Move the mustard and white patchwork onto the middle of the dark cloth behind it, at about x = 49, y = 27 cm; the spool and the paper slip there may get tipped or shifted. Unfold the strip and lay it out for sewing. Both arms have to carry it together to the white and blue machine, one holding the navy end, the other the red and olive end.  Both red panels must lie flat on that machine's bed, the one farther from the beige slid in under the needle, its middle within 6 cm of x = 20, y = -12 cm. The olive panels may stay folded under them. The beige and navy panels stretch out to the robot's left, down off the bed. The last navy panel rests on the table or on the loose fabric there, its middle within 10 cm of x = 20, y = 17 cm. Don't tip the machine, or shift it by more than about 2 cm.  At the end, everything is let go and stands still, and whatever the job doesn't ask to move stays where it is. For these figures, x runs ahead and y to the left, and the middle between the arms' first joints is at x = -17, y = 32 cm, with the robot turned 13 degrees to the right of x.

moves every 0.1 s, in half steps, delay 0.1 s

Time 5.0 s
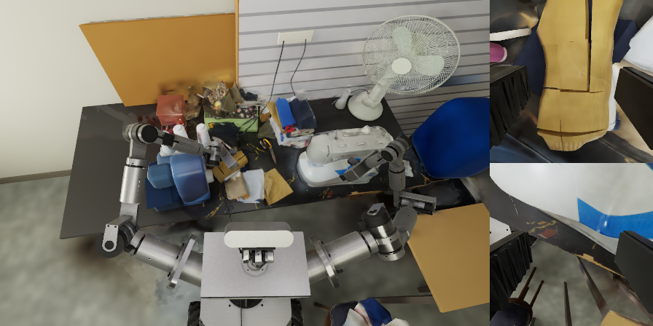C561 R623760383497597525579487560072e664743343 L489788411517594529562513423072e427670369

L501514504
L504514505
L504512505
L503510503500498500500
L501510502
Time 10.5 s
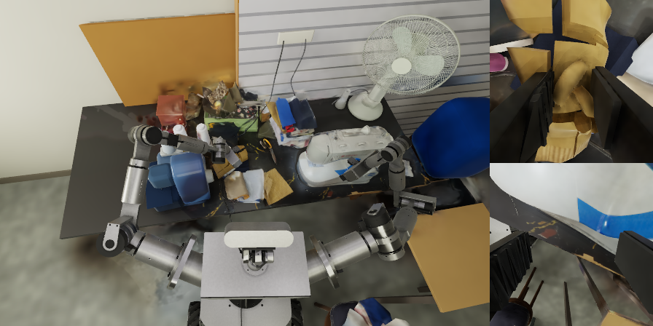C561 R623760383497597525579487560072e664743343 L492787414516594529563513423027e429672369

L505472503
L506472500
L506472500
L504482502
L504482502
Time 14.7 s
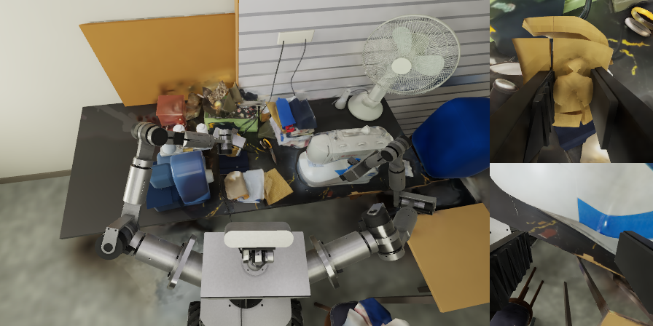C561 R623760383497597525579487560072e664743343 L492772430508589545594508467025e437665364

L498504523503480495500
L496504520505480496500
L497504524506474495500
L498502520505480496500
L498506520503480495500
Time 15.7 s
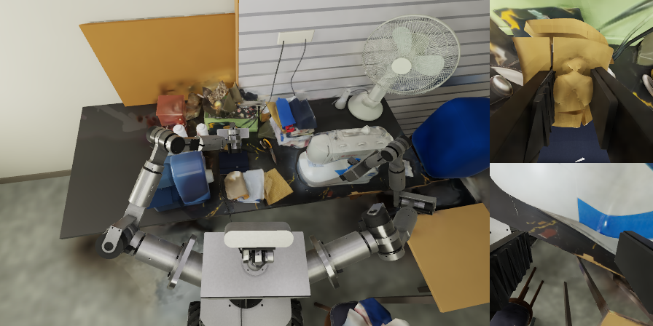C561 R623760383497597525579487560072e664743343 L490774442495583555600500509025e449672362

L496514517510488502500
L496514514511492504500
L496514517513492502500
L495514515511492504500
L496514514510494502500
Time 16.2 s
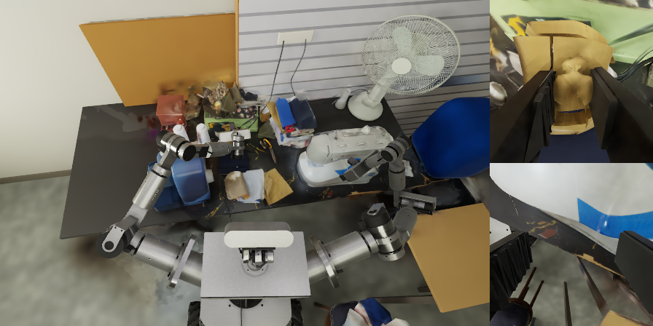C561 R623760383497597525579487560072e664743343 L489778447488577563598500519025e457678359

L496512511507496502500
L496508511510498502500
L498508513513498502500
L496506511512500505500
L498506510511500504500e501514502
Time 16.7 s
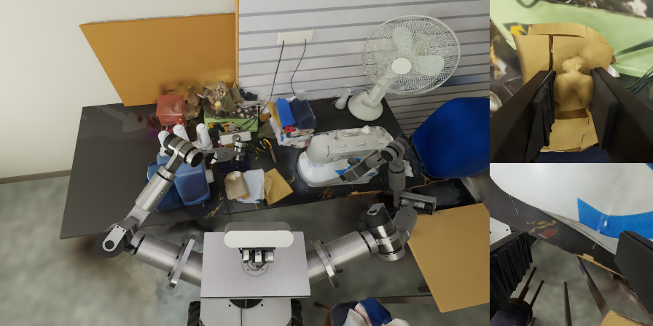C561 R623760383497597525579487560072e664743343 L488780451484570570597500522025e462684357

L499504508510500502500e495514507
L500508506507502502500
L498504504505502503500
L497504505507500502500
L498504507506500500500
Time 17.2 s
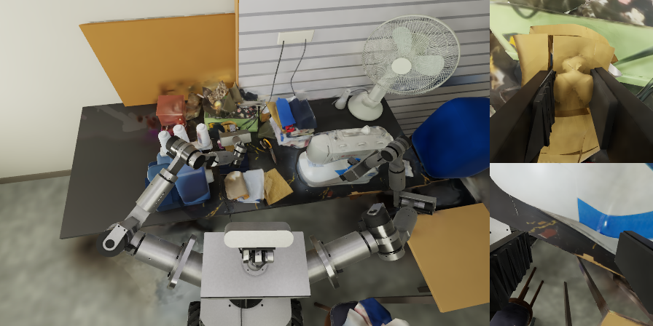C561 R623760383497597525579487560072e664743343 L488781453483564575598500522025e463687357

L498504504504500502500e492512509
L498502504506500500500e489514512
L500506503506500500500
L500502506
L498504504504500502500
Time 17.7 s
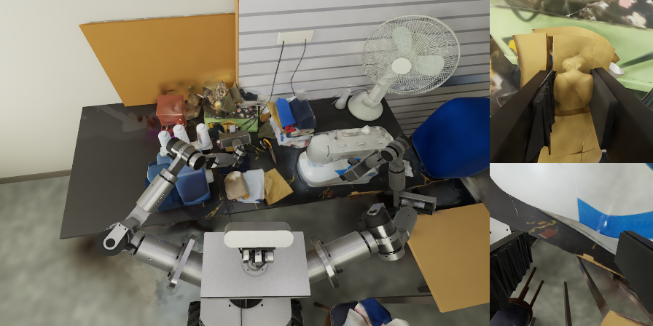C561 R623760383497597525579487560072e664743343 L487782454482560578598500522025e462690358

L498502504
L498502504504500502500e488512510
L498502504e485514513
L501508502503500500500
L500504503
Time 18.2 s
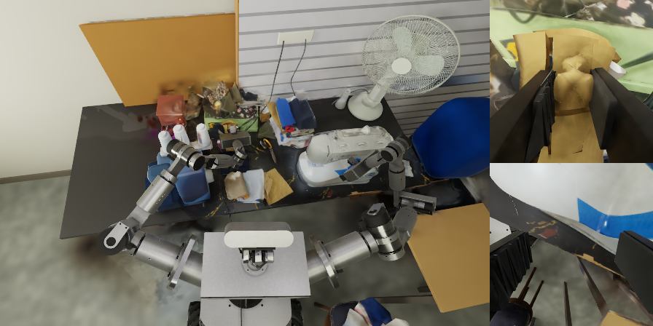C561 R623760383497597525579487560072e664743343 L488783455482556581598501522024e462693359

L498504504504500502500
L498502504506500500500
L500502503e488512510
Le485510510
L499506498
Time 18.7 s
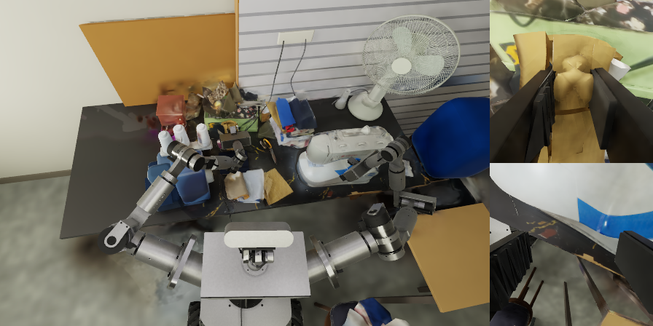C561 R623760383497597525579487560072e664743343 L488783456482553583598500522024e461695359

hold
hold
hold
hold
L504500502501500502533
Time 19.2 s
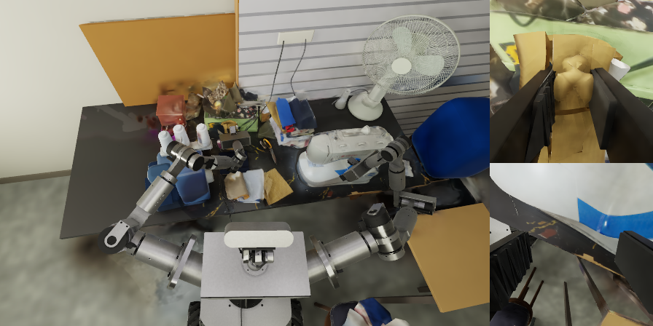C561 R623760383497597525579487560072e664743343 L488783456481553583598500522024e461695360

L510498502500500500533
L507498502500500500511
hold
L502494509
L503486519
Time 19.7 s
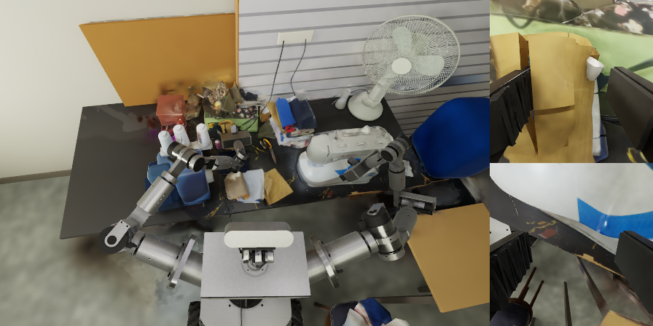C561 R623760383497597525579487560072e664743343 L488783457481553583598500522058e461697360

L503484521e483510511
L503486519e483512511
L500490516
L496486520
L497484521
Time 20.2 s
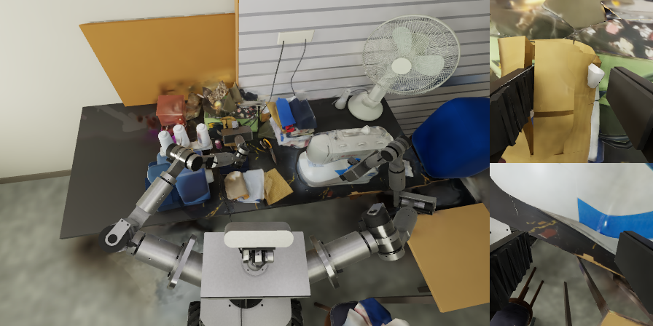C561 R623760383497597525579487560072e664743343 L490779462481553583598501522058e459699361

L497482521
L498488513
L498484501496500498500
L500476497493500498500
L502472496493500498500
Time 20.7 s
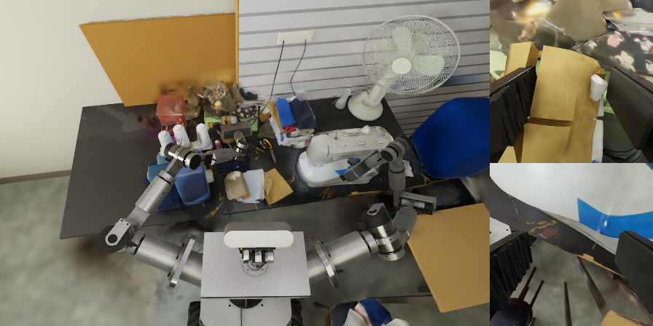C561 R623760383497597525579487560072e664743343 L489775465481555581598501522058e457697362

L502478496
L502480490493500498494e484482509
L504482483489500496494e479478510
L506482482488500495489
L504480483487500498489
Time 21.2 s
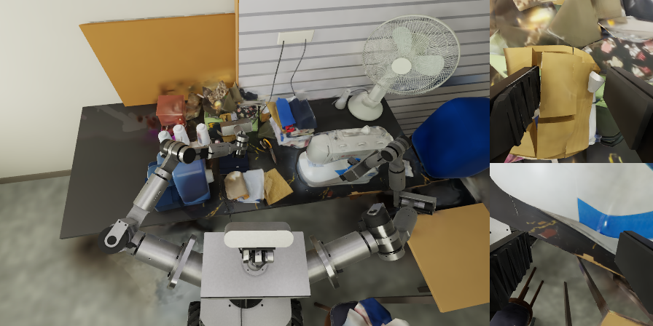C561 R623760383497597525579487560072e664743343 L489769462483562577598500522049e453691364

L506478482489500496489
L505486488493498498489
L502494496497500500493
hold
hold
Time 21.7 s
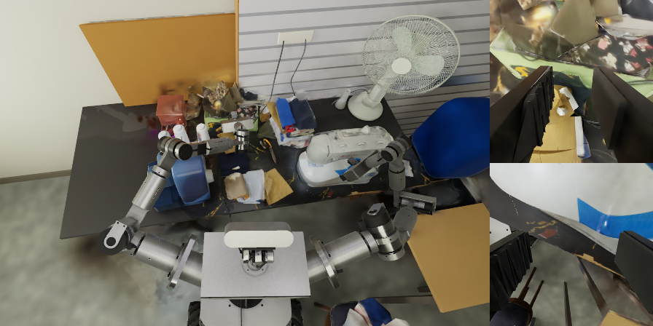C561 R623760383497597525579487560072e664743343 L490766459484567572598501522031e452686364

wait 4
Le502500499
L499502498500502503500e502500499
L498502494497504505500e500498500
L498504491492506509500e500496500
L497506490491510511500e500494500
L495508485489512512500e497490500
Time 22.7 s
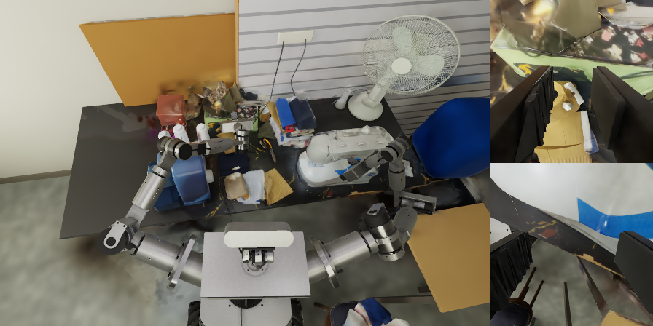C561 R623760383497597525579487560072e664743343 L489767457483569570598506518031e452686364

L491508484487514516500e499490498
L494510481486516515500e499488498
L495510478485518516500e499486498
L495510475483522517500e499488498
L496510474482524518500e497486497
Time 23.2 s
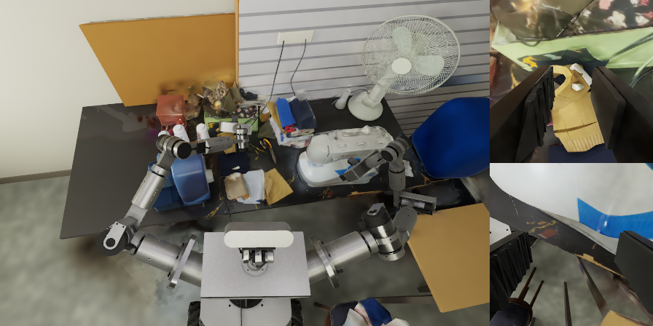C561 R623760383497597525579487560072e664743343 L488770452483576563598522500031e451683364

L495510473482524518500e500488497
L497512469480526517500e497486497
L497510466479528518500e497486497
L499510464479530518500e497484497
L500510463479532515500e497484497
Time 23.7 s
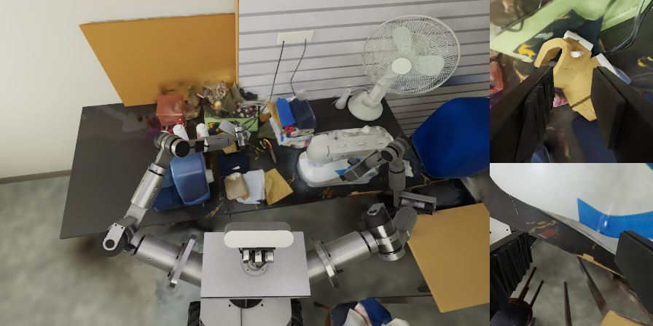C561 R623760383497597525579487560072e664743343 L487773443484584552588536470031e450679363

L502508462479532513500e496482495
L502506462479532513500e497484497
L503508461479534513500e499486496
L506506461479534510500e499484496
L506504461481534508500e496484495
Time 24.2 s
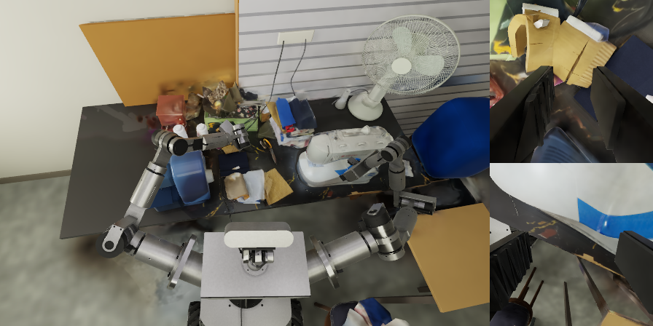C561 R623760383497597525579487560072e664743343 L488775432487592538568536436031e450675362

L507504459482534507500e496484495
L507502459481534506500e496484495
L507500462483534504500e496486495
L507500465484532503500e496486495
L508500467486530502500e499488496
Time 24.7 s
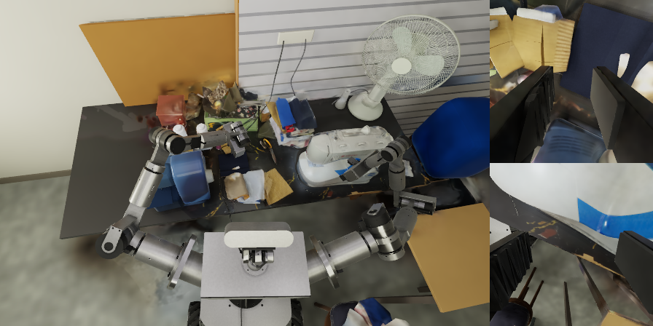C561 R623760383497597525579487560072e664743343 L490776422492597525540526412031e449671361

L510500468487526500500e499488496
L507498471490526501500e497490497
L508498475492524499500e497490497
L507498478492520499500e499492496
L506498482494516500500e499494498
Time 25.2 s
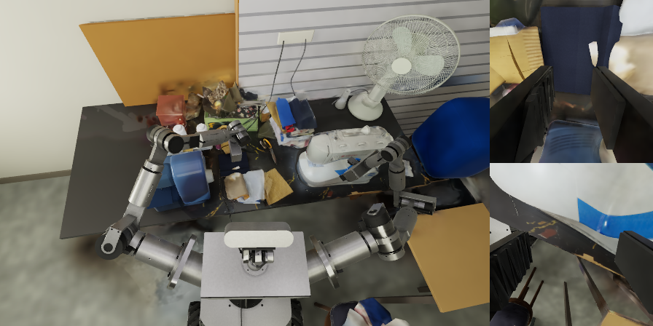C561 R623760383497597525579487560072e664743343 L493776413497599515517516403030e448668360

L504498486494514500500e499494498
L504498489496510498500e500496497
L502500493e499496498
Le500500500
hold
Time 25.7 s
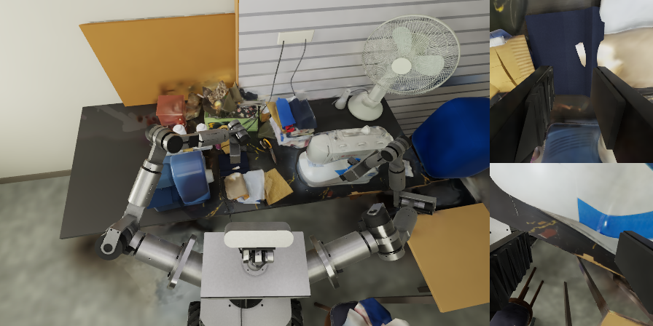C561 R623760383497597525579487560072e664743343 L494776410499599512508512401030e448668360

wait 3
L502526496496500501500e505524509
L505586485486494499500e511574525
L507632468477490498500e512610532
L502610469482492500500e508592522
L501550483492496499500e504540507
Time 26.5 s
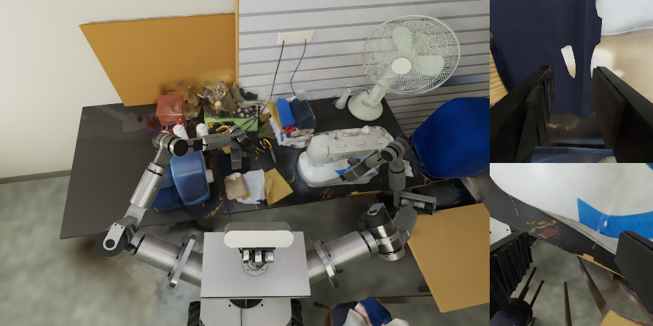C561 R623760383497597525579487560072e664743343 L494793407499600502513502401030e449680364

L500512494
hold
hold
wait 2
L500506500
L499512498
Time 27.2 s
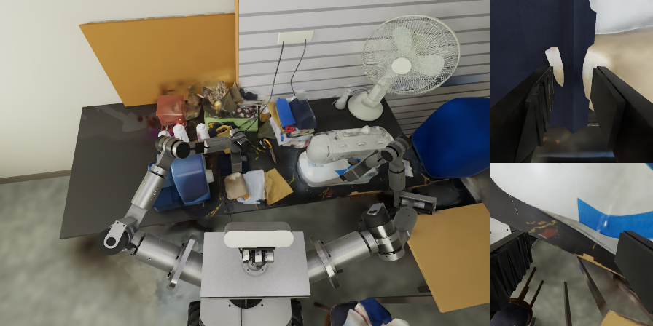C561 R623760383497597525579487560072e664743343 L495797405500600499514499401030e450686365

L500512497
L500510497500498500500
L500510500
L500510500
L500508497e491510505
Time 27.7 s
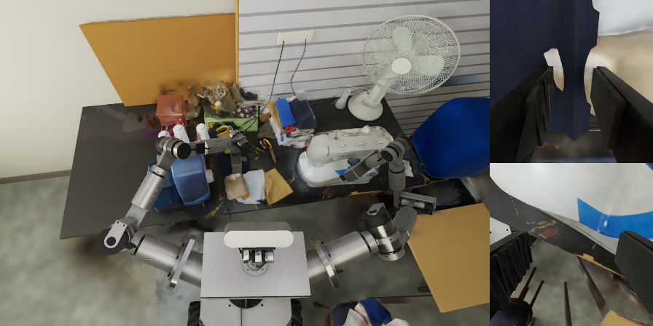C561 R623760383497597525579487560072e664743343 L495799405500600500515500401030e450687365

L500508497500498500500e490510506
L503508497
L500506500
L500506500
L499504498
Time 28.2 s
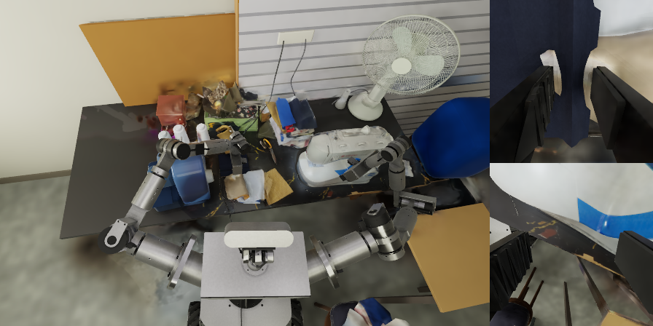C561 R623760383497597525579487560072e664743343 L495801405500600500516500401030e449689366

L500504500
L500504500
L500506500
L500506500
L499506498
